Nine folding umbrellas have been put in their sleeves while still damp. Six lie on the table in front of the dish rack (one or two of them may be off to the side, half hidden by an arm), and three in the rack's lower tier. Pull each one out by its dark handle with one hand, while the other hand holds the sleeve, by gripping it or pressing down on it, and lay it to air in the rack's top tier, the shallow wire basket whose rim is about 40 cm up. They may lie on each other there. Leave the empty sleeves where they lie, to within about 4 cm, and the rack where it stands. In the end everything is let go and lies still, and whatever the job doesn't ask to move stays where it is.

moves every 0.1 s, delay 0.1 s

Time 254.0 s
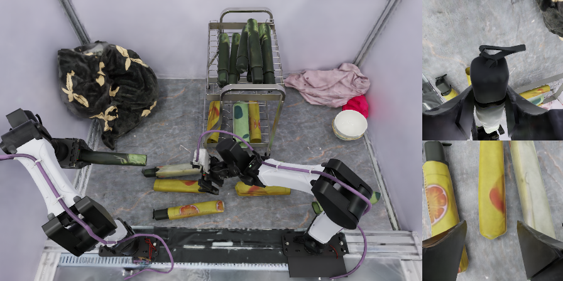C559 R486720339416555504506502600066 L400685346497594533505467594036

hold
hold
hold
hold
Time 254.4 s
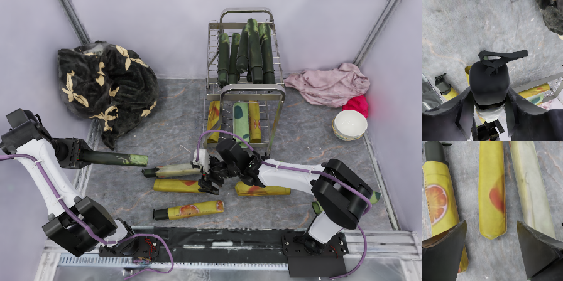C559 R486720339416555504506502600066 L400685346498594533505467594036

hold
hold
hold
hold
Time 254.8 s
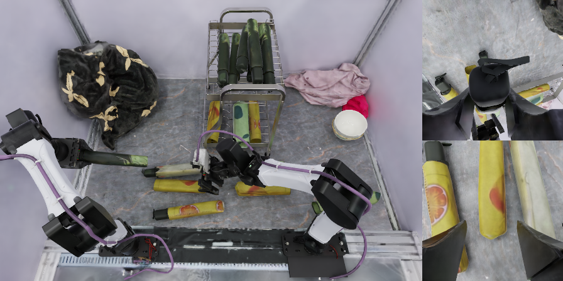C559 R486720339416555504506502600066 L400685346498594533505467594036

L498501500
L498501500
hold
hold
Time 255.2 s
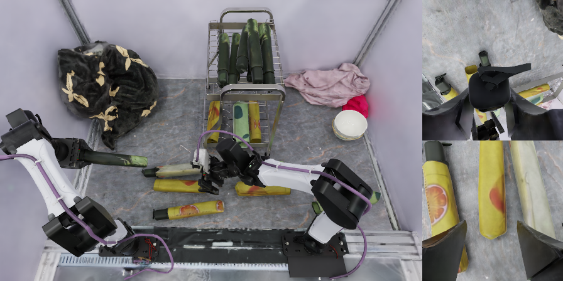C559 R486720339416555504506502600066 L400685346498594533505467594036

hold
hold
hold
L499501500500500500508
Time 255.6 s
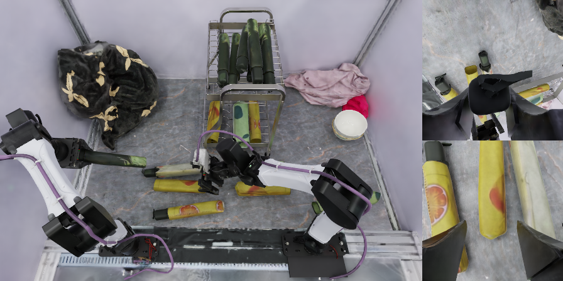C559 R486720339416555504506502600066 L400685346498594533505467594036

hold
hold
hold
hold
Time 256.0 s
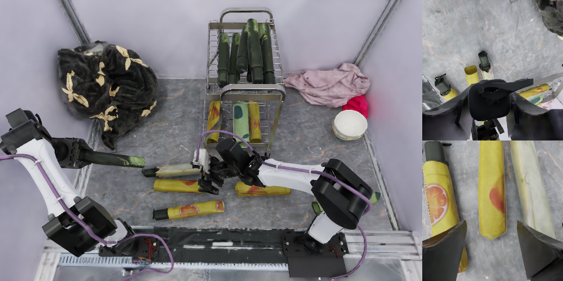C559 R486720339416555504506502600066 L400685346497594534505467594036

hold
hold
hold
hold
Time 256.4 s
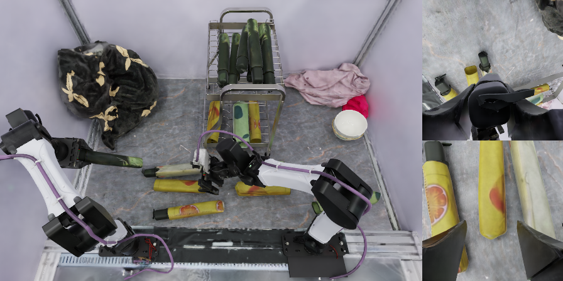C559 R486720339416555504506502600066 L400685346497594534506467594036

hold
hold
hold
hold
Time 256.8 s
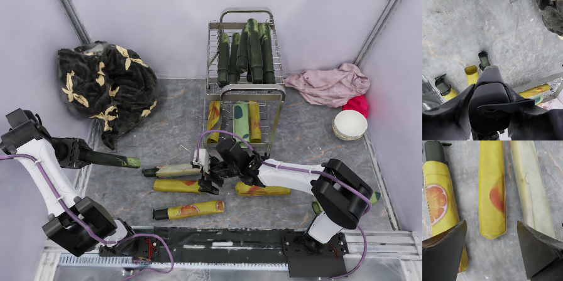C559 R486720339416555504506502600066 L400685346497594534506467594036

hold
hold
hold
hold
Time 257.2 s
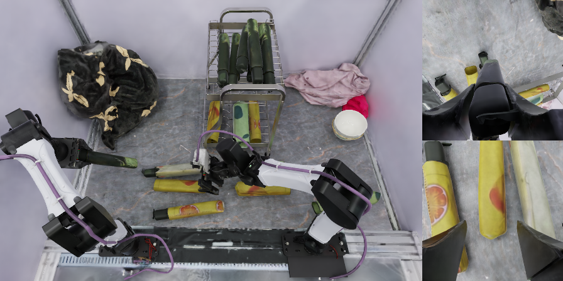C559 R486720339416555504506502600066 L400685346497594534506467594036

hold
hold
hold
hold
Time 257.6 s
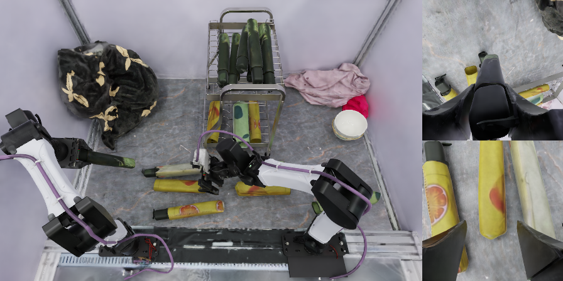C559 R486720339416555504506502600066 L400685346497594534506467594036

hold
hold
hold
hold
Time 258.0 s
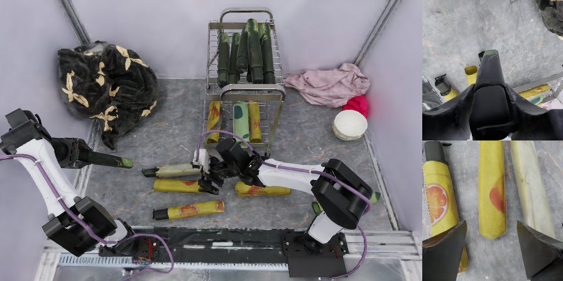C559 R486720339416555504506502600066 L399685346497594534506467594036

hold
hold
hold
hold
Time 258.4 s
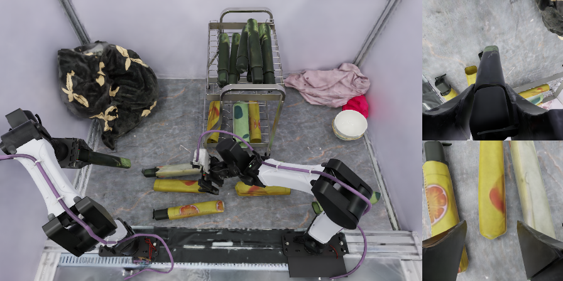C559 R486720339416555504506502600066 L400685346497594533506467594036

hold
hold
hold
L506494503502499501490
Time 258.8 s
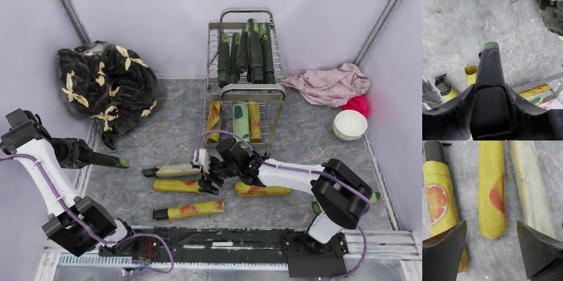C559 R486720339416555504506502600066 L400685346498594533506467594036

L512488505505498502490
L522477510509496503490
L531466513514494505467
L540453517520491507467
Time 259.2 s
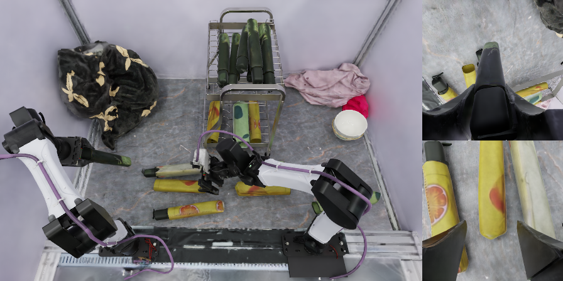C559 R486720339416555504506502600066 L403684348497593536506465593034

L543444520524488508467
L543438524526485508490
L540433528528483508490
L535428533530480508490
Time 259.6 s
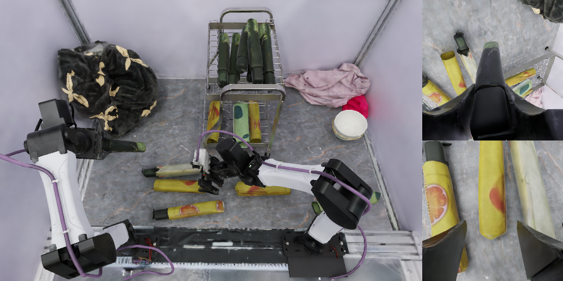C559 R486720339416555504506502600066 L421673351492586550509451587034

L531425537533478507490
L527422539535477506490
L524421542536477504490
L508436536530478502490
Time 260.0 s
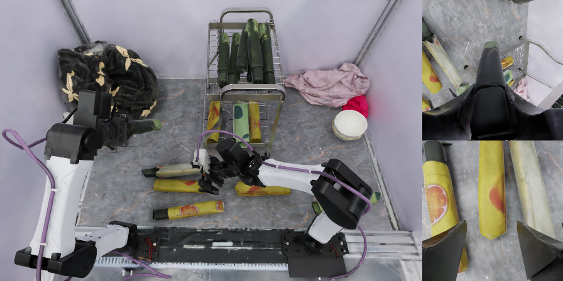C559 R486720339416555504506502600066 L439658358486574565512436576034

L507434537531479501490
L510429537532480500490
L507434530529484500490
L515431534531487497490
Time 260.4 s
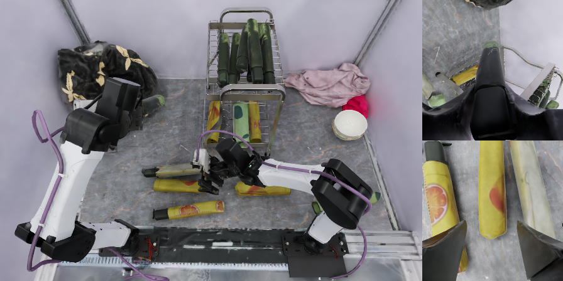C559 R486720339416555504506502600066 L448648367477562575509425565034

L515429537532487495490
L506434531529487495490
L516428537532490493490
L519427540533492491490
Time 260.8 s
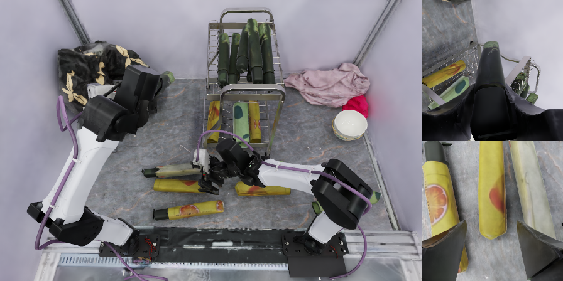C559 R486720339416555504506502600066 L456639376476551583508416554034

L511432532530491492490
L513435533529493492490
L514439529527495492490
L517437531528496492490
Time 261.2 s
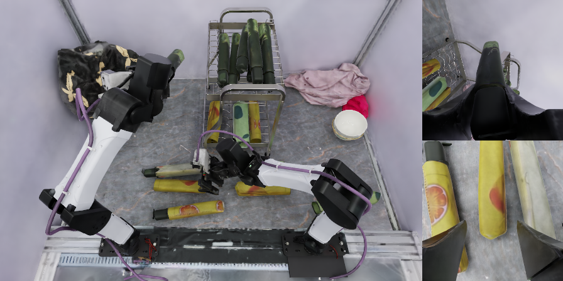C559 R486720339416555504506502600066 L464633386478540589506410542034

L512440524526496492490
L515445524525497491490
L517447524525498491490
L523450528525499490490
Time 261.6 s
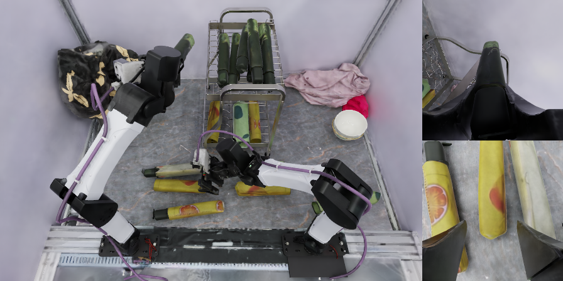C559 R486720339416555504506502600066 L471630395481531593507406533034

L519455523522499491490
L523462523520501492490
L525465522520502492490
L529465523521503491490
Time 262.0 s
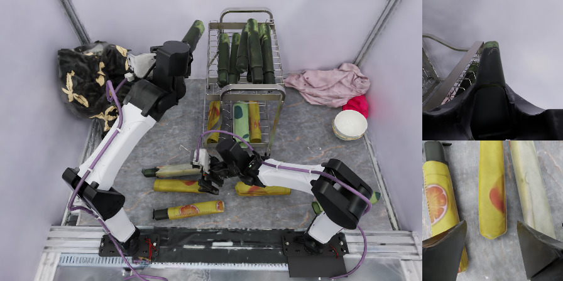C559 R486720339416555504506502600066 L478629404484523596507403524034

L524466518519502490490
L523469517517503491490
L520468513516502491490
L517465511517502491490
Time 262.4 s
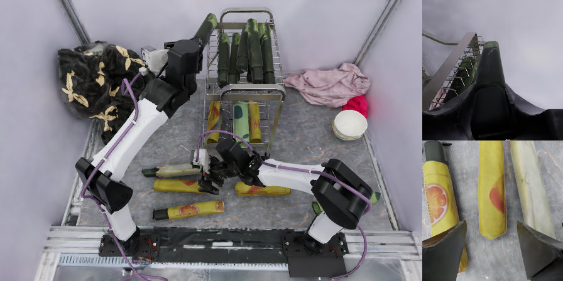C559 R486720339416555504506502600066 L487632411489517598508402518034

L515463509517501490490
L510460505516501490490
L507458502516500490490
L506458500515500490490
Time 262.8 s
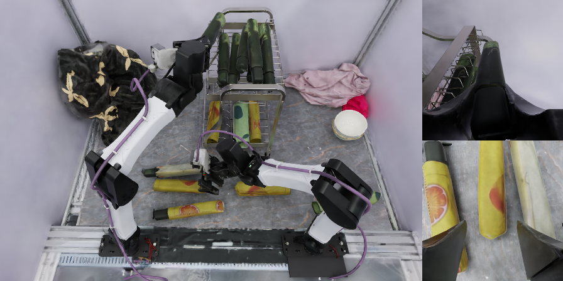C559 R486720339416555504506502600066 L492634416493515599509402516034

L505457500515499490490
L505458500515499490490
L505459501515499490490
L505457500515500489490
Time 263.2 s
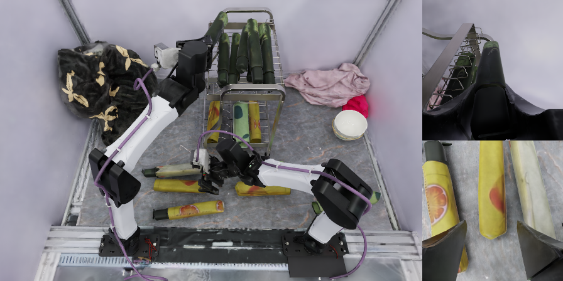C559 R486720339416555504506502600066 L494636418494514599510402514034

L503455498515499489490
L501453496514499489490
L498452494514498489490
L498452494514498489490
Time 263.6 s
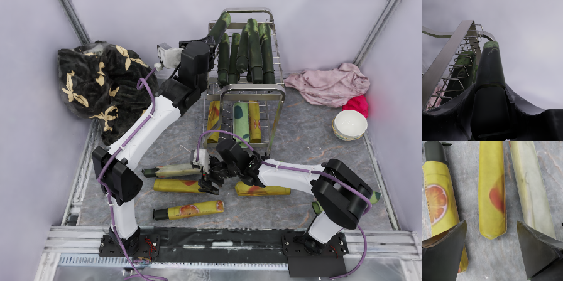C559 R486720339416555504506502600066 L496637419495513599510401514034

L497451493514498489490
L497451493514498489490
L497452493513498490490
L496457494512498491490
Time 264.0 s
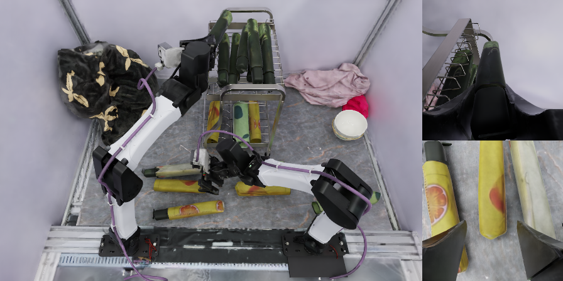C559 R486720339416555504506502600066 L496635419496511599508401511034

L494465496510498492490
L493478498507497494490
L494489498503498497490
L497494498
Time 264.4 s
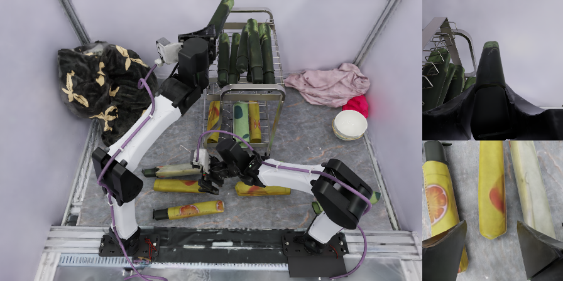C559 R486720339416555504506502600066 L497626418495502600502400502034

L498497498
L499498498
L499498498
L499498498
L500498497
L500498497
L499498498
L499498498
L499498498
L500499498
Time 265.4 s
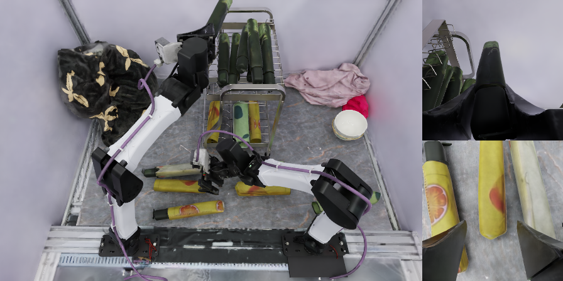C559 R486720339416555504506502600066 L496625418494501600501400502034

hold
hold
hold
hold
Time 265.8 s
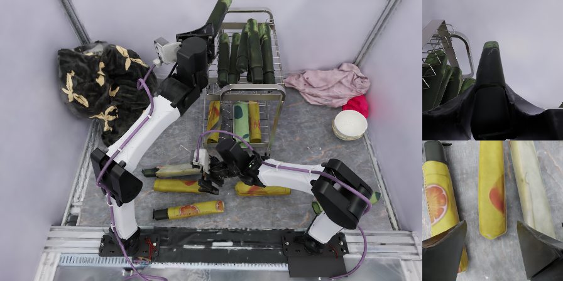C559 R486720339416555504506502600066 L496625418494502600501400502034

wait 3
L504504499499500505490
L509508498497499510490
L515514496495498517490
L522522496493497524490
L524531499492496529490
L524544506490495534490
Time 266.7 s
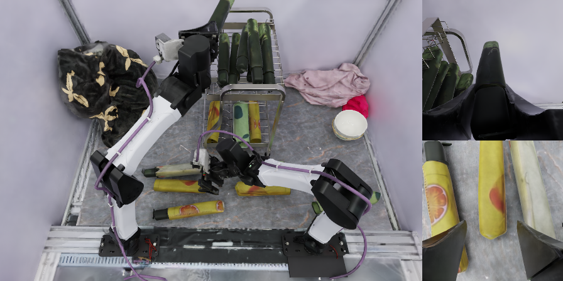C559 R486720339416555504506502600066 L498620413494500600509400500034

L520553512489495538490
L517554513489496540490
L514548513490497540490
L512540511492498539490
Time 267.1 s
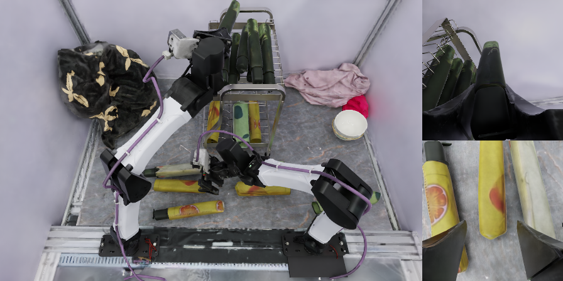C559 R486720339416555504506502600066 L504624412492503600534406505034

L512534509494499538490
L512535509494499538490
L516536508495500539490
L518536509496501539490
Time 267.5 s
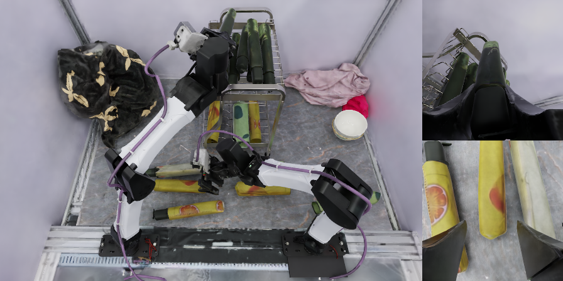C559 R486720339416555504506502600066 L504626412491502600559420507034

L518536509496501539490
L518535510497501538490
L518535510497501535505
L517535509497501531500
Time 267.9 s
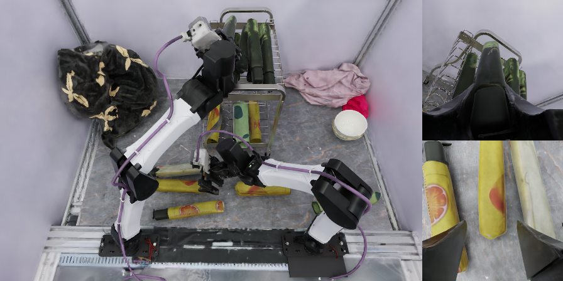C559 R486720339416555504506502600066 L507629411493500600580441506034

L517534508496501528500
L515533508496501523500
L516535509496500522500
L516536509495500521500
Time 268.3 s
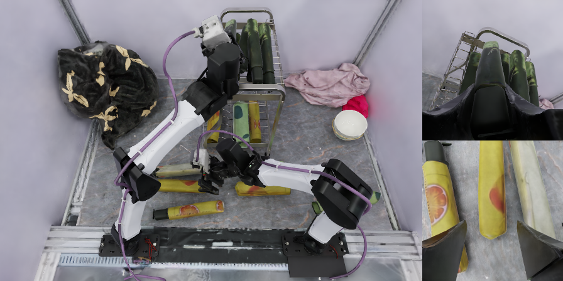C559 R486720339416555504506502600066 L510630410494499600590457505034

L516536509495500520500
L515533509496500516500
L512531509496500513500
L509529509496499511500
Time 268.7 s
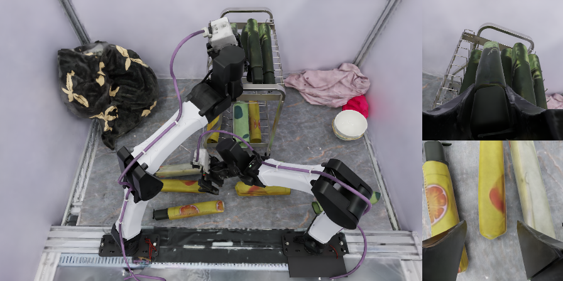C559 R486720339416555504506502600066 L512632410495499600594466504034

L509529510496499509500
L509529510496499509500
L509529510496499509500
L508528509496499508500
